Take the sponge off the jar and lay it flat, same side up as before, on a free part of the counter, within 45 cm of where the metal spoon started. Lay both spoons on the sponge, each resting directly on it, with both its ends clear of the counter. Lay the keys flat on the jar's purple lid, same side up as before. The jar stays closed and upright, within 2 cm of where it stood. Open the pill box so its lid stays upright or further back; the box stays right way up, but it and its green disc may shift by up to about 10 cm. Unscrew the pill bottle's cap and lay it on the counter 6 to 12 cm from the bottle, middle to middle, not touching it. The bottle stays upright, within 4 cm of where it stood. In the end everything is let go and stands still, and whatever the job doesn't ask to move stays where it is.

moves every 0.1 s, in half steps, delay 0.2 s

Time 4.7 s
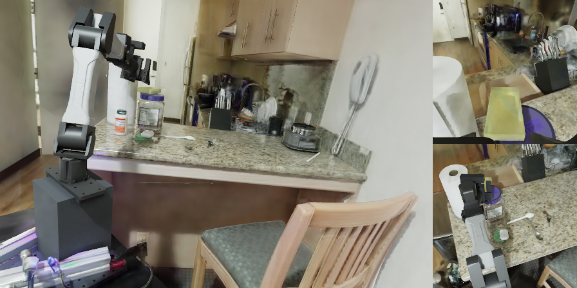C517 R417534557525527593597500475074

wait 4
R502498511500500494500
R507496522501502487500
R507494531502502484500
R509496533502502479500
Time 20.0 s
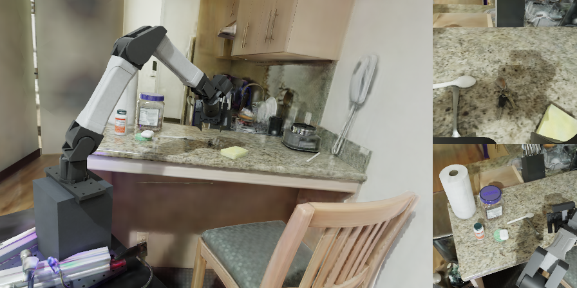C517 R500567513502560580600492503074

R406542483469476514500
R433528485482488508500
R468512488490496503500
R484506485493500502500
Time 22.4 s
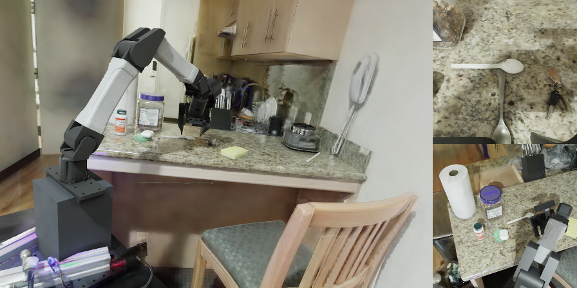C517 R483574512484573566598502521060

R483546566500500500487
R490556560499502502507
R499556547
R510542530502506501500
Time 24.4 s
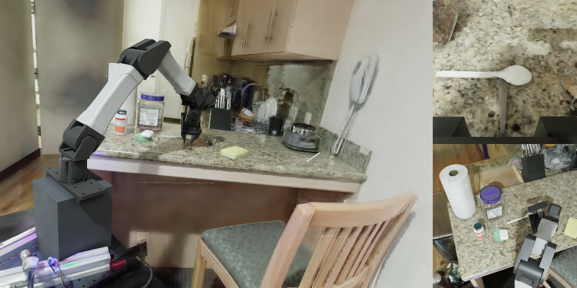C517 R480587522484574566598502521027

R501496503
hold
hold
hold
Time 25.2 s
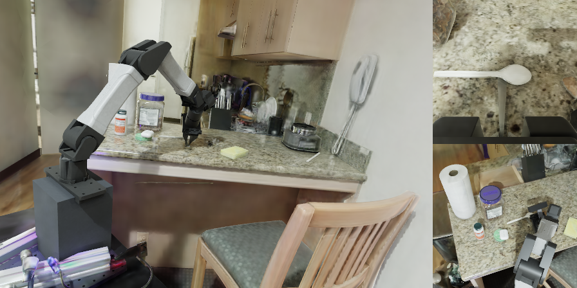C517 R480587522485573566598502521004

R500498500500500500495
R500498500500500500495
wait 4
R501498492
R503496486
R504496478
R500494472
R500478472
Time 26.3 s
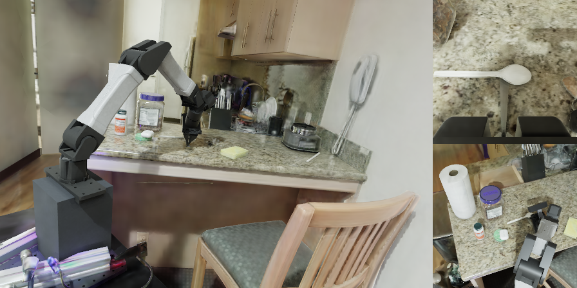C517 R480587522485573567598501521004

R501460475
R502430479
R501402481
R513370488503500497495
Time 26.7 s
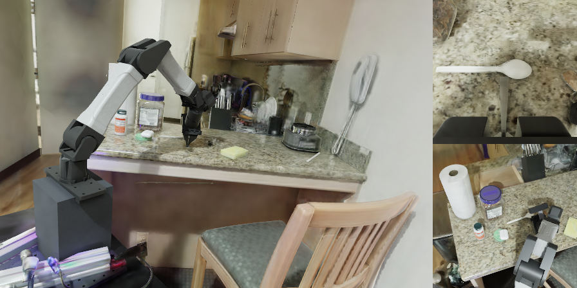C517 R479587519484574565598504520004

R526346493507504494495
R570372490507524494495
R606412481504544495495
R633458472500560500495
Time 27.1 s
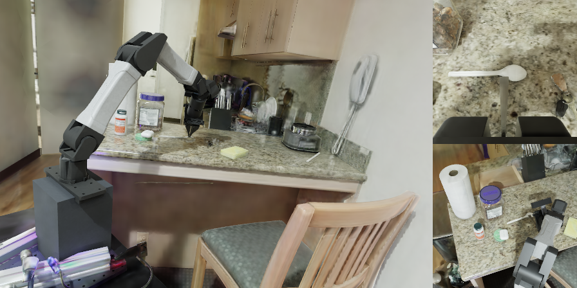C517 R483571519486574566598503517004

R644490470497568503495
R648510477494570504495
R644520482494570504495
R643518484496572505495
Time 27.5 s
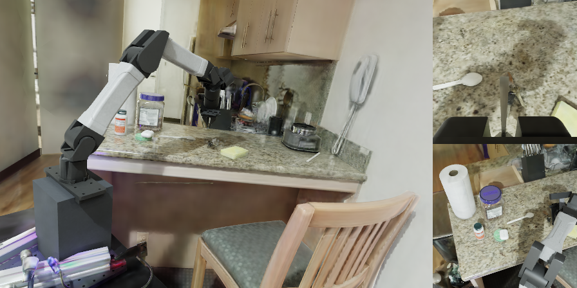C517 R506565515509573568599501486004

R643510480497572503495
R624528479497564503495
R597554477493554506495
R549570478492534510495
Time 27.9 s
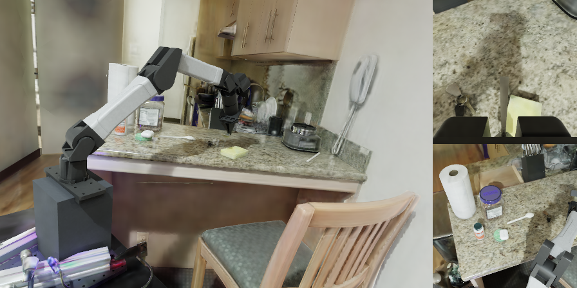C517 R529567515533573560588499453004

R517574483491520512495
R501558487493510508495
R500540494496504505495
R504532500
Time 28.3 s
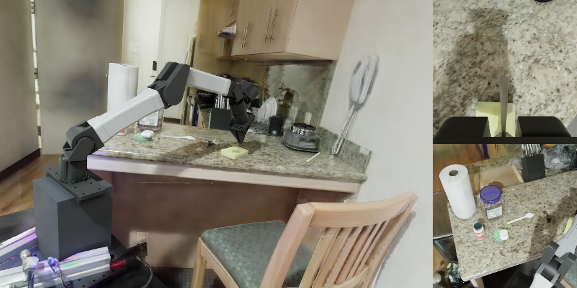C517 R535577512538577552580500441004

R507526503
R506524502
R504522501
R506514502
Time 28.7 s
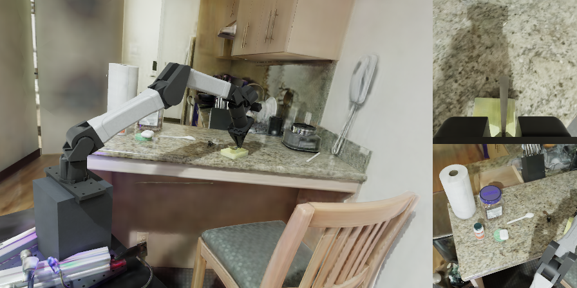C517 R535580512537578551580501440004

R507508503
R507508503
R507508505
R503508503
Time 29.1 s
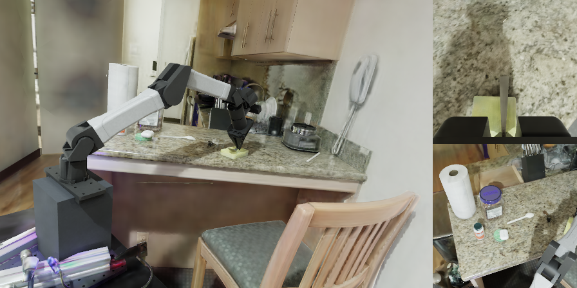C517 R535581512537578551580501440004

R502510501
R500508500
R500504500
hold
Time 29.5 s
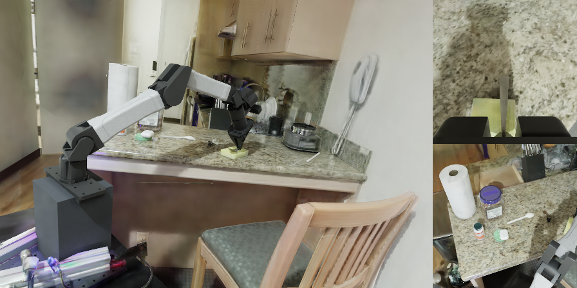C517 R536581512538577551580500440004

hold
hold
hold
hold
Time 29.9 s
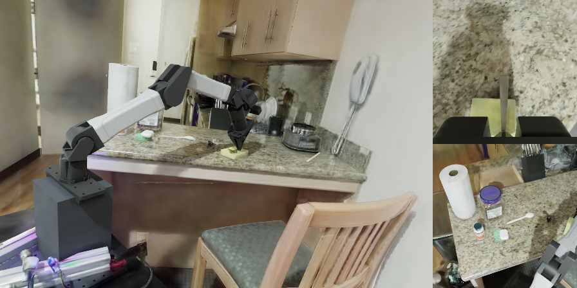C517 R536582512538577551580501440004

R500498500500500500515
R500498500500500500515
R499498502500500500515
hold
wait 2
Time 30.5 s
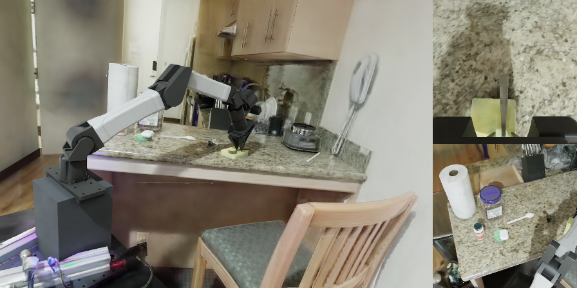C517 R536582512538577551580501440020

hold
hold
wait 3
R499484497
R499468497503500499500
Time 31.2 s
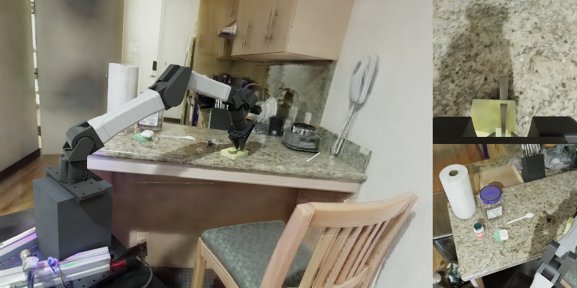C517 R536581512538577551580501440020

R498438499506500496500
R494416498508500495500
R478402507509502493500
R466388515512504492500
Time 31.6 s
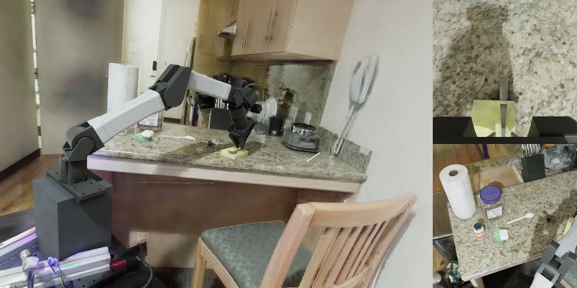C517 R536580512537578551580501440020

R454396519512508490500
R441418526510510491500
R424446537507512492500
R414464544505516491500
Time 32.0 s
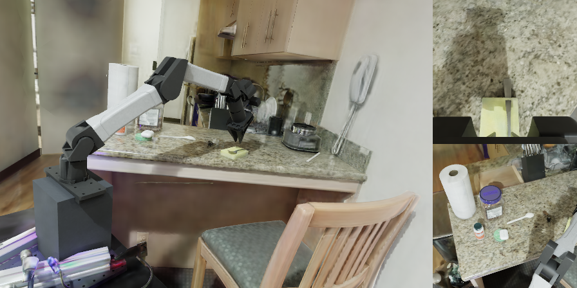C517 R530571513539576551578502437020

R400472547505522491500
R393466551508526490500
R384456556511532487500
R381450559512534485500
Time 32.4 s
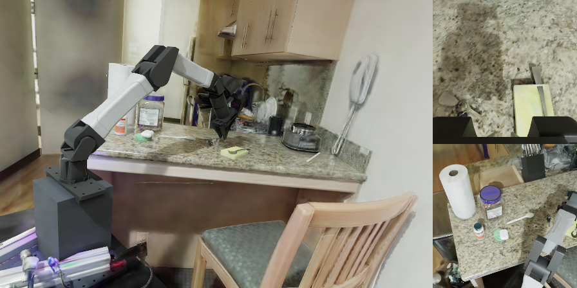C517 R511575520540579546574501433020

R377450558514538486500
R376456555513538488500
R377466547510540491500
R377472541509540493500
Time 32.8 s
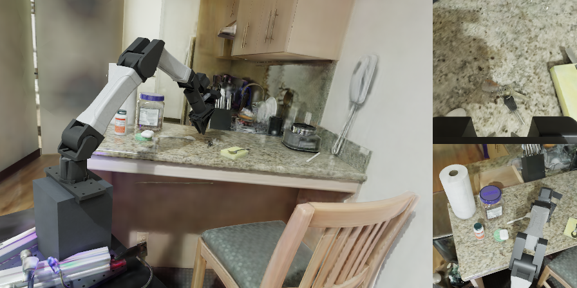C517 R488574531549577541566499425020

R395482528506536496500
R416492523506530496500
R446510512501522496500
R467528498497518497500
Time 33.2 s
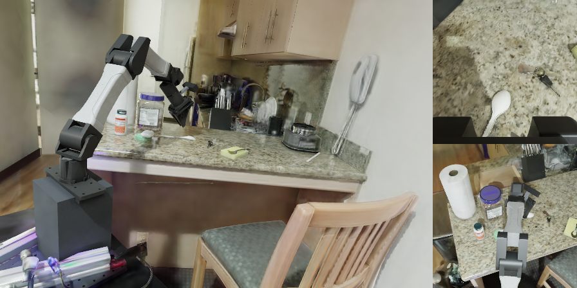C517 R467571541555574539557501418020

R489524489494514498500
R500510489497510497500
R505498491499506497500
R506490496
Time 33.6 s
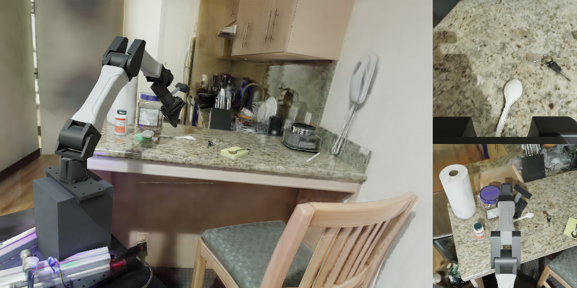C517 R463575541558575534551499414020

R505490498
R503490497
R503492497
R503494499
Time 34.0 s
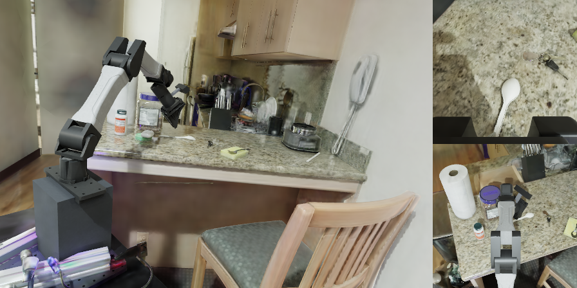C517 R463575541558574533550499414020

R501494498
R500494500
R500494500
R500494500
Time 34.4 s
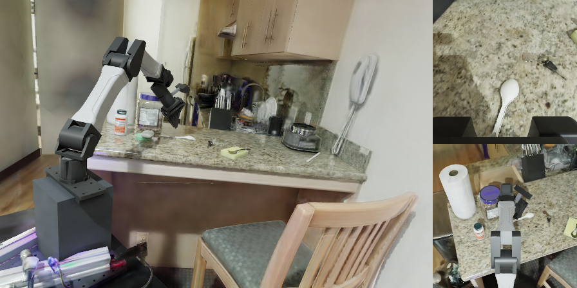C517 R463575540559574532550498413020

R500494500
R500494500
R500494500
R500494500
R500496500
R500496500
R500496500
R498496499
R498496499
R500496500
R500496500
hold
R500496500
R512506507500500500514
R525518514500500500514
R539534526500502500507
R553550535
R548572531
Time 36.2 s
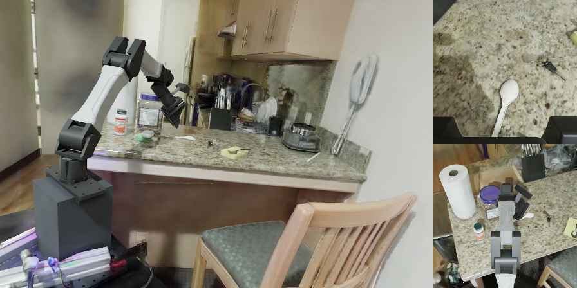C517 R465573541560573534549500413034

R532590517492498503500
R510588508490496505500
R501574509494496504500
R496564509497496503500
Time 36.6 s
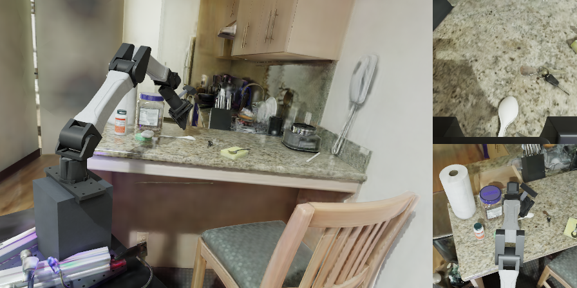C517 R473578544561572532547500412034

R497566507495496502500
R495568502492496503500
R497566501492496503500
R496568500492496503500
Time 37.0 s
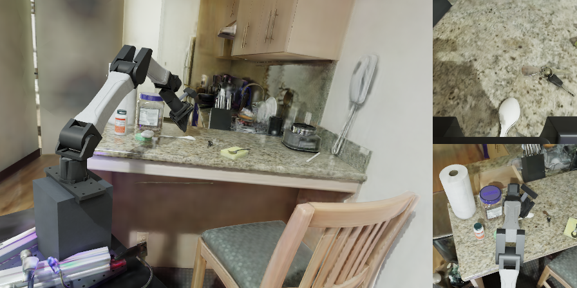C517 R473579545561571534547501412034

R494570498490496505500
R494566498490496505500
R494564498490496505500
R496562499490496505500
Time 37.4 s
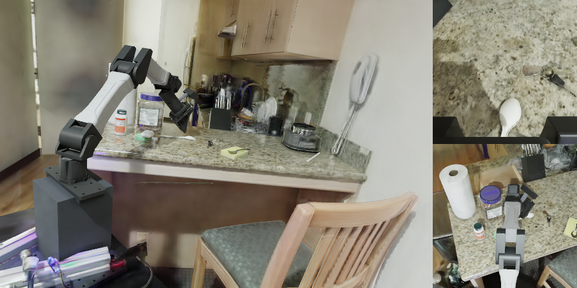C517 R473580545561571534547502412034

R496562499490496505500
R494562498490496505500
R494554498492498503500
R496532500
R499508502
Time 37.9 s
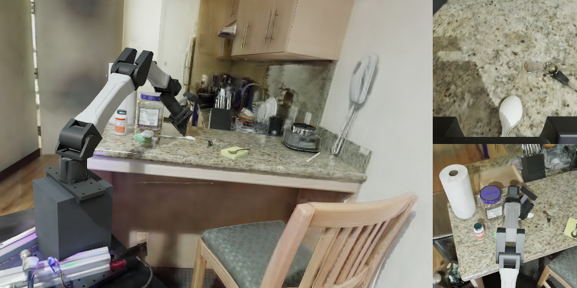C517 R472587545560574532548499412034

hold
hold
R501500503502500501466
R501500503502500501466
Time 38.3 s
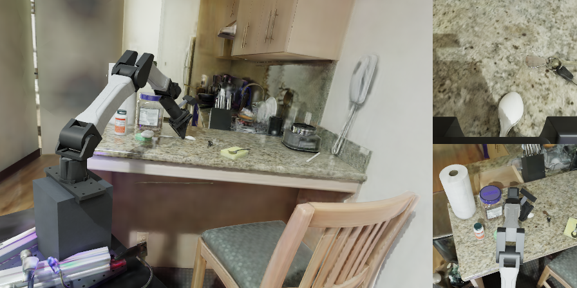C517 R472587545560574532548498413034

R499500502502500501480
R500500500500500500492
R501502498500500500492
R501502498500500500492
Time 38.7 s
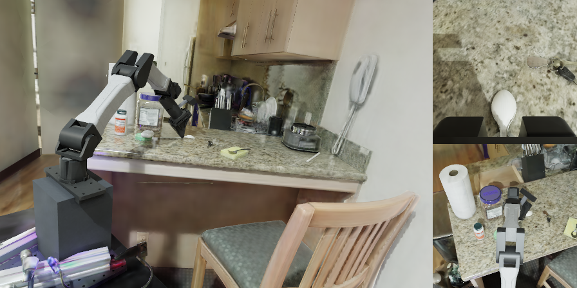C517 R472587545559574533549499413008

R499486497
R499466497
R499436497
R499406497
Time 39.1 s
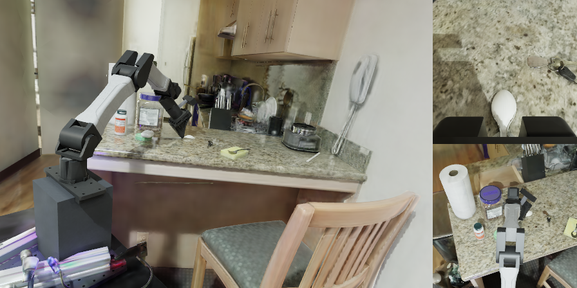C517 R472587545559573533549499413008

R504376500
R510362495
R533390474498492499492
R555428452494486500492
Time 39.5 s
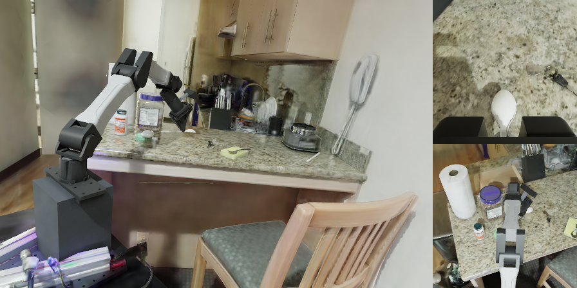C517 R473575548560573534549501413008

R591466424490480503492
R620470415494476500492
R638456426503468497492
R639438444513464494492
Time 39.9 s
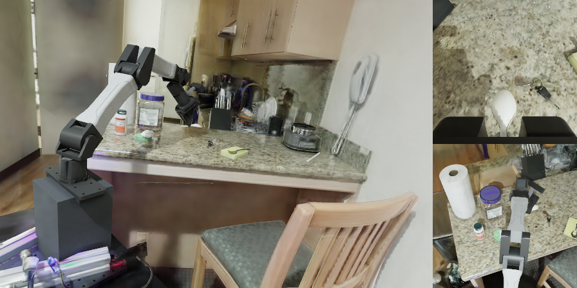C517 R484574537554578532554496416008

R634428457518458492492
R626430461516454491492
R623436459514454491492
R623442457512454492492
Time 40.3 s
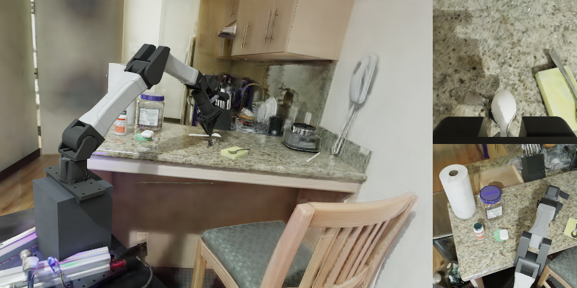C517 R508575525548578540564499423008

R603476473510460491492
R569528477504466495492
R520564486497474503492
R492570505497480503492
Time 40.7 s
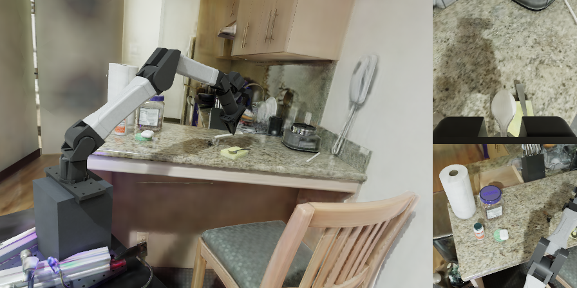C517 R530569516546572551574500433008

R483550515499486502492
R492526516503492499492
R502506518504494495492
R503504514505496493492
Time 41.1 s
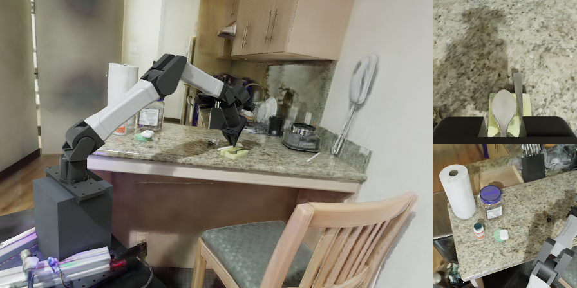C517 R528581514539576552579502438008

R500506511
R495506507
R497494507
R499490508
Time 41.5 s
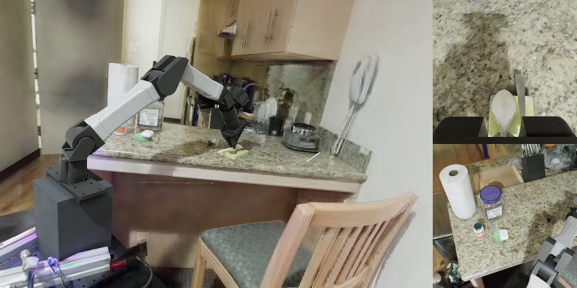C517 R529582515539575553579502439008

R499490508
R497492507
R496492505
R496492505
